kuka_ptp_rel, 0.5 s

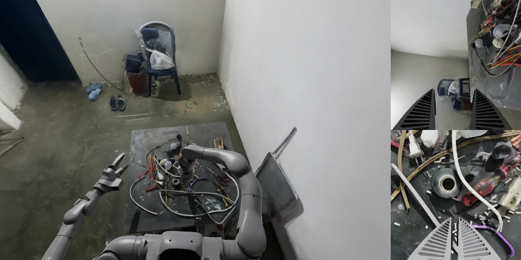R joints 23 -10 -112 -79 128 -65 -28, 438 27 38, 1 3 -100, 82 -57 -1, 11. L joints 132 56 -41 -113 22 -17 2, 508 411 222, 94 -27 -22, -25 -6 -97, 79. Camera -83 -39 1281, 63 1 -78, 4 -100 1

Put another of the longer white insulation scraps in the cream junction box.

R: PTP_REL {A1 -0.82, A2 1.04, A3 -1.79, A4 1.11, A5 -1.91, A6 1.66, A7 2.19}
R: GRIP(11.4)
L: GRIP(80.2)
